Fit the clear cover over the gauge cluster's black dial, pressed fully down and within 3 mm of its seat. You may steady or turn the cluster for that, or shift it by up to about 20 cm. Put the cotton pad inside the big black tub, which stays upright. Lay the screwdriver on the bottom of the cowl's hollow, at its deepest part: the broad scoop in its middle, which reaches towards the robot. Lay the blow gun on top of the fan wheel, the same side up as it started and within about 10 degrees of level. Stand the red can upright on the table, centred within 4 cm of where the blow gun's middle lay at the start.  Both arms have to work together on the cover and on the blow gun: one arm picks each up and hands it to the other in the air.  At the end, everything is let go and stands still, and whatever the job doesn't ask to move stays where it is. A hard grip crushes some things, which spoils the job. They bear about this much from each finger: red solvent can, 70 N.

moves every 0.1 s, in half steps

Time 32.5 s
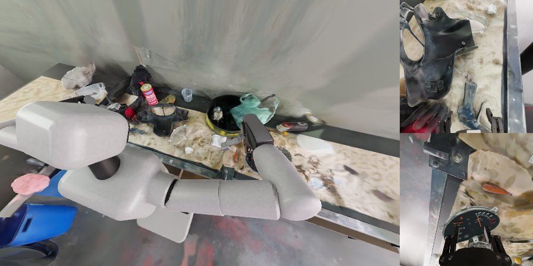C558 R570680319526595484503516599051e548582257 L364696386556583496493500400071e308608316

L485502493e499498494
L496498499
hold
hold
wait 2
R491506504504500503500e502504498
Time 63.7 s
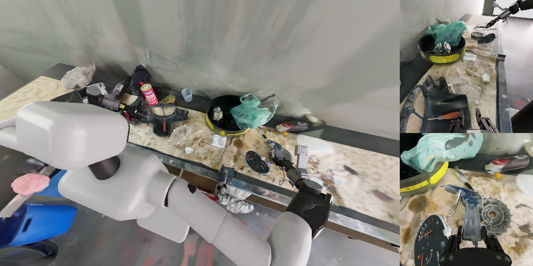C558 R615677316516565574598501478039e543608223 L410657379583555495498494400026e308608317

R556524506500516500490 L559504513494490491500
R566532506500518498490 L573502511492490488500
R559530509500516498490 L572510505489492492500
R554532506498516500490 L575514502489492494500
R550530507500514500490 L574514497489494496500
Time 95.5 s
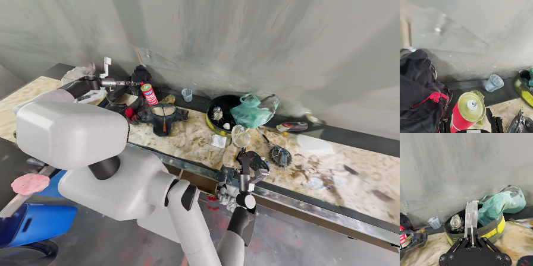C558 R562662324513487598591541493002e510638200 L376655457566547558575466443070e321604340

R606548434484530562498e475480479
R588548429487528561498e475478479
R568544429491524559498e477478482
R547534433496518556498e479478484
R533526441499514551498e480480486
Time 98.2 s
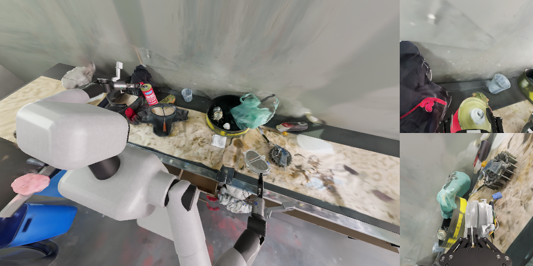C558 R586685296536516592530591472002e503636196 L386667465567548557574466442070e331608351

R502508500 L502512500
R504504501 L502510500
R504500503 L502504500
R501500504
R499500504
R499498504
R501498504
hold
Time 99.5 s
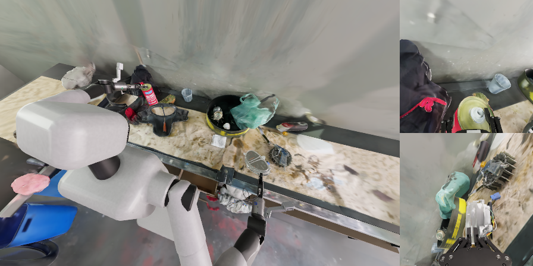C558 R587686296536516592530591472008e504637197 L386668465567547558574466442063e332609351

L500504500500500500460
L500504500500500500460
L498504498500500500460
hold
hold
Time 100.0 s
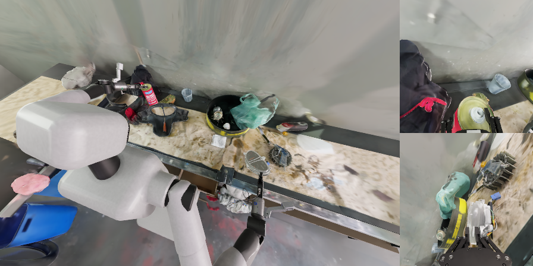C558 R587686296536516592530591472010e503637197 L386668465567546558574466442063e331608351

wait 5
R500492478 L500480500
R502486456 L500460500
R499484461491494494500 L502432502
R497484481484490487500 L504406509
R495484495490490490500 L506414513507500495490
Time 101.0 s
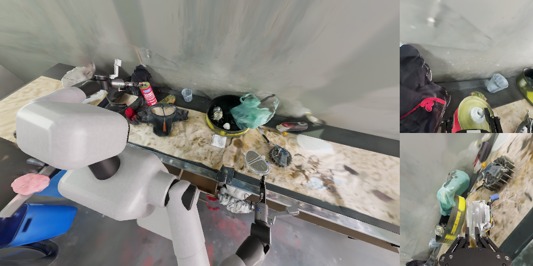C558 R587682290533519592536588469010e502632195 L385661464566550556575466443063e329605349

R491482506488488488500e498496498 L506412509507500495490
R488482512481482480500e500496498 L505406505505500497490
R496478511488488486500 L506412509507500495490
R494478513486486485500 L505414497509500494490
R489480516479480480500 L498416479507500495490
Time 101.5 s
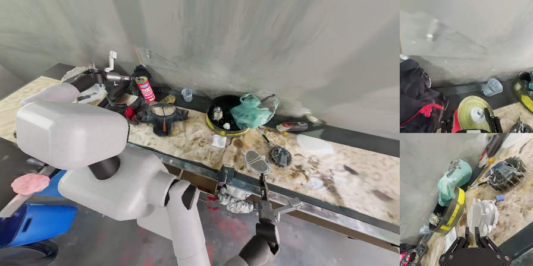C558 R584678293525527593552577463010e503630194 L384649461565550556575466443063e326601345

R490478521478478478500e510498502 L492414464507500495490
R490484523478480478500e505510505 L492418454507502495490
R499482518489488484500 L496438465505502493490
R497488518488488486489 L497444463507502493490
R496496522483484483490e517504507 L491446450507502495490
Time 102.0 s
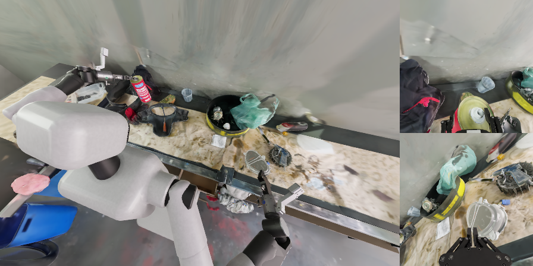C558 R583676297517539590569561461002e506628195 L381640450566550556575466443062e317602334

R496496520486486487500e513514508 L492448458507502495490
R502492525488486486500 L492448456507506495490
R501498527483484481500 L492450444507508495490
R500498524486486485500 L492454456505506493490
R500502522486486485500e524508515 L492458454505510493490
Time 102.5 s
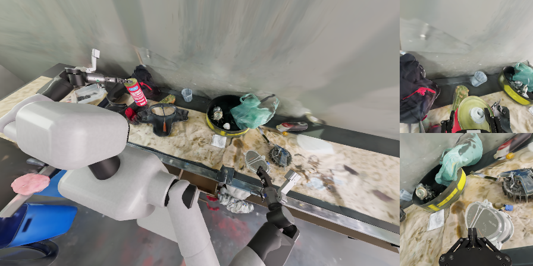C558 R582676303512549586581546463000e512628197 L377636436569550552572466439062e311607323

R503508527483482483500e529510518 L490462441507514495490
R503498529488486486500 L490466453507510495490
R505500525486488485500 L490468453505512495490
R504506525483484483500 L488470441505516495490
R500504524484486485500 L490470453505512495490
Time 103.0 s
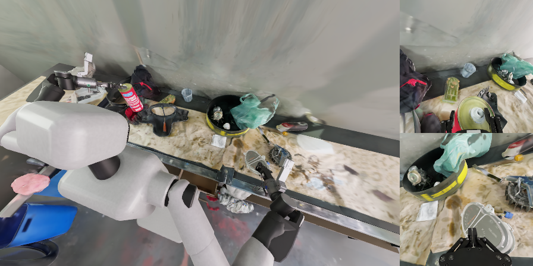C558 R583677309509558581591529469000e519627201 L374636422574551544564465432062e307613313

R502506525484486485500e527502519 L488476453505512495490
R501510527481482482500e531502522 L488484441507514495490
R501500529488486486500 L488486453505510495490
R504502525486486485500 L490494453505510495490e495508462
R504508525483484483500 L488502445505510497490e495508452
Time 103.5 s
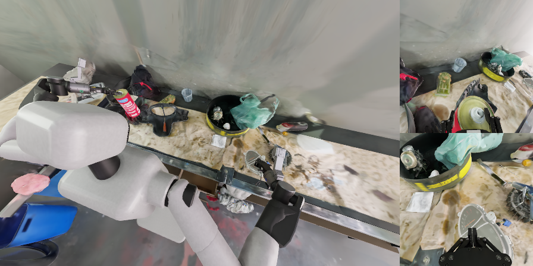C558 R584678315508568573597511479000e526626206 L370637408579549537557465425063e306617304

R502506523486486485500 L487508451502508498490
R502504511493494495500e510506512 L490510455503506496490
Re501514504 L491516450505506495490
L489518451503504496490
R503502496 L489522451503504496490
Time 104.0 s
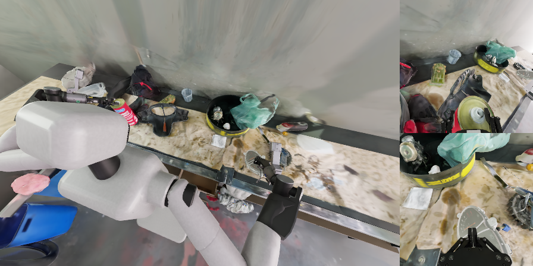C558 R584679318508570571598506483000e529626208 L367645395580549533553465423063e305620293

R503504494 L490522453503506496490
R503502496 L492524458503504496490e501490460
L496508477e500484476
L498510489
L500512498
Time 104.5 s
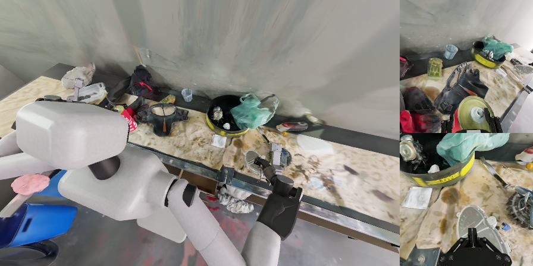C558 R584679317508571570598506483000e529626208 L365652388581549532552465422063e306619285

L503514496502502498490
L502510498
L502506500e497482504
L500504502e497478504
L500502502
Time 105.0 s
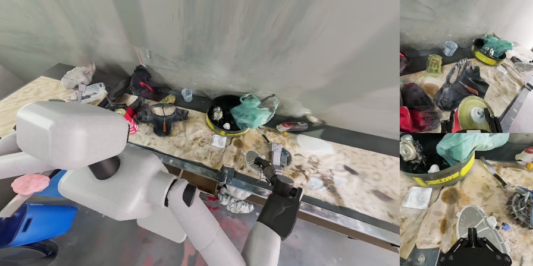C558 R584679317508571570598506483000e529626208 L365658387581549531551465422063e306617285

L501498504
L502498502
L502498502
L501492504e499490506
L501488506e499490506
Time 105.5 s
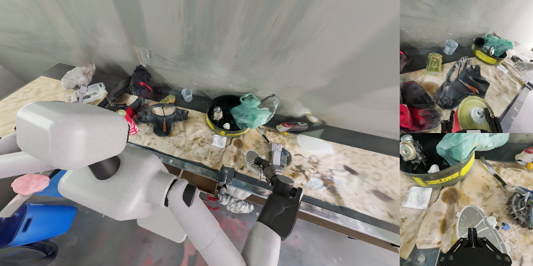C558 R584679317508571570598506483000e529626208 L365660386581549531551465422063e305616285

L501486506
L503484507
L503484507
L503486505
L502492502
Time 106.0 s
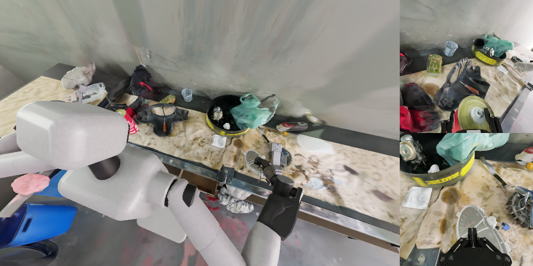C558 R584679317508571570598506483000e529626208 L365659387582548532551466421063e305615285

L502494500
hold
hold
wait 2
R500520500 L500512500
R500540500 L500526500
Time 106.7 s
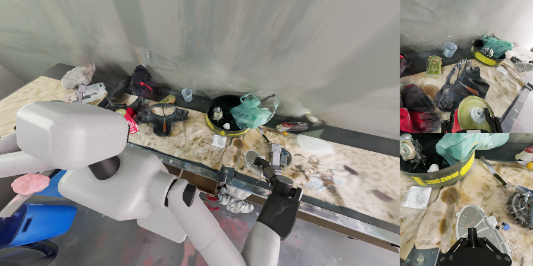C558 R584681317508571570598506483000e529626208 L365659387582547532550466421063e305615285

R498532500 L498524500
R498526500 L498524500
R500526502 L500526500e498484512
R500528500 L498526500e498482512
R500518502 L496526497
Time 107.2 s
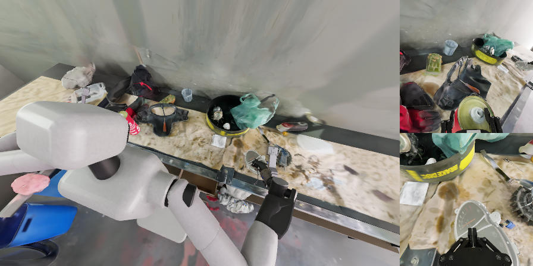C558 R584688317508571570598507483000e529627209 L365664387582547532550466421063e305613287

R500512502 L496522499
R500508502 L498520498
R502510500 L498518498
R502512500 L498520500
R500510500 L498516500e498486510
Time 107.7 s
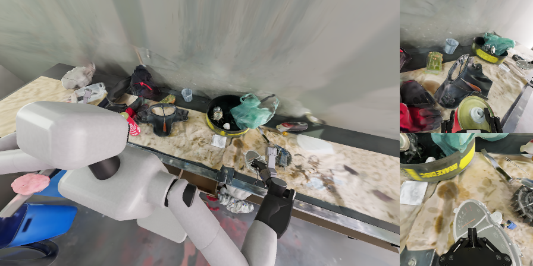C558 R584690318508570571598506483000e529627209 L365667387582547532550466421063e305613288

R500514500 L498514498e498484510
R500518498 L498516498
R499518496 L498514500
R499514494 L498510500498500500514
R499508496 L498508498498500500509
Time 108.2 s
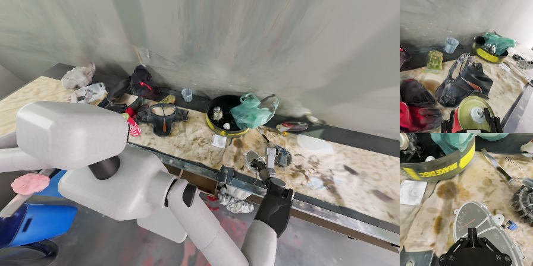C558 R584692318508570571598506483000e530628210 L365669388582547532550466421065e305611289

R499508496 L498506498498500500508
R499508496 L496510497
R499508496 L496510497
R499508496 L496508497
R499508496 L498508498
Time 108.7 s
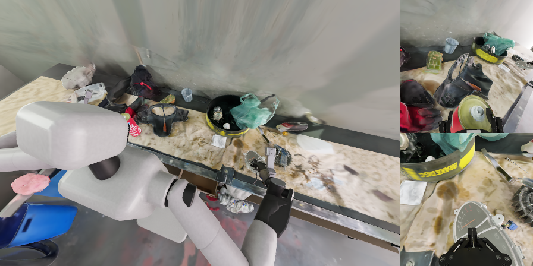C558 R584692318508570571598506483000e530628210 L365669387583547532550465421070e305611289

R499508496 L498506498
R499508496
R499508496
R499508496
R499508496
R499508496
R499508496
R499508496
R499508496
R499508496
R499508496
R499508496
R499508496
R499478486498502500540 L489488496
R496450475498502498540 L477476492
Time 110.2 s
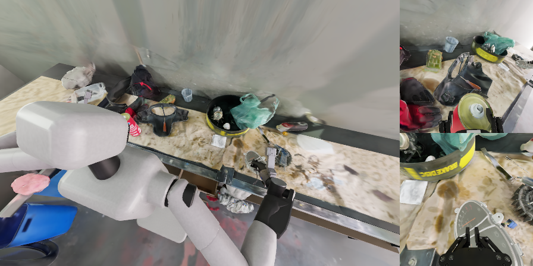C558 R584689316508571570598506482019e528627208 L364668386582547531550465421070e305611288

R499454482501500496540 L481478494
R493462474501498496540 L477478494
R489464459499500496528 L474474489
R493464458499502496515 L471474493e502482488
R494480477e476514487 L482484497e501480496
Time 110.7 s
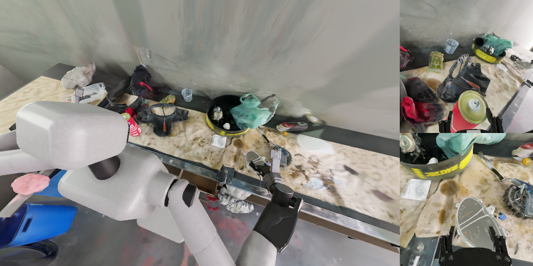C558 R583680308511571569598503482069e522626203 L358663384582547532550465421070e305609285

R495484481e479518490 L487488495
R495476485502498498500 L487484494
R497476483 L485484495
R495482485501500496500 L489488496
R496488487e483514493 L491490496
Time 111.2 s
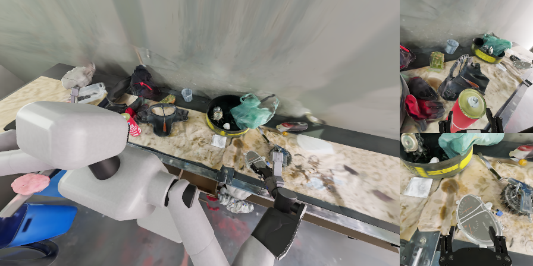C558 R582676304512571569598501483069e518628201 L355661383582547532550465421070e305608283

R496490489e487516495 L492490497e500480502
R497484493 L492492499e500478502
R497486493 L492496497
R498488491 L494492497
R495492493 L496490499
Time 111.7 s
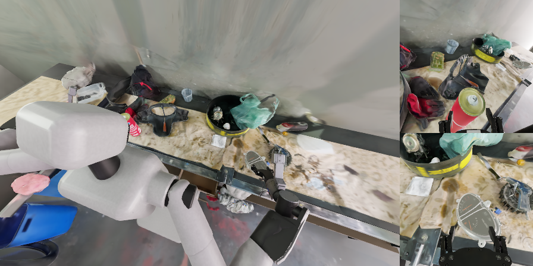C558 R582674302512571570598501482069e516629200 L353659382582547531550465421070e306605283

R496496497e492510499 L498494500
Re496512501
R497496504
R498496502
hold
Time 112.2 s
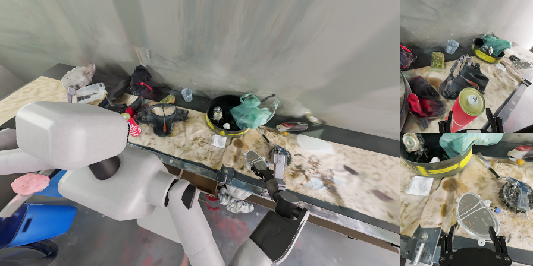C558 R581674301512571569598501482069e515630200 L352659382582547532550465421070e306605283

hold
hold
hold
hold
hold
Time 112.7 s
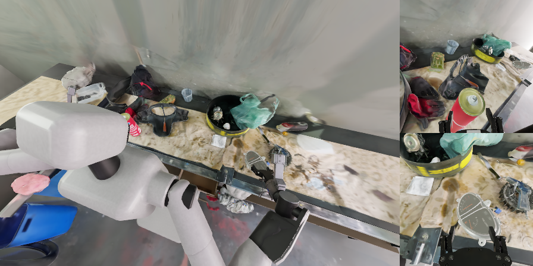C558 R581674301512571569598501483069e515630200 L353659382582547532550465421070e306605283

hold
hold
hold
hold
hold
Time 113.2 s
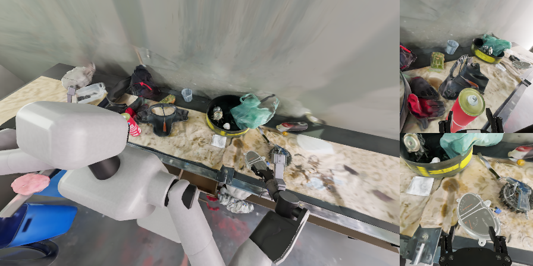C558 R581674301512571570598501483069e515630200 L353659382582547532550465421070e306605283

done
